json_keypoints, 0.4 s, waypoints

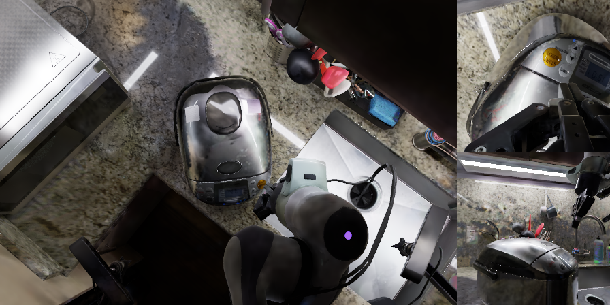R 569 -171 262, 27 13 -95, -40 92 1, 0. Camera 550 -68 1128, 14 -4 -99, -27 -96 0
{"arm": {"points": [536.3, -187.1, 376.1, 573.3, -180.5, 261.7, 565.3, -162.2, 261.9]}}

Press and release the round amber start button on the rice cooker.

{"arm": {"points": [543.9, -189.1, 369.2, 585.4, -180.7, 256.4, 576.8, -162.6, 256.4]}}
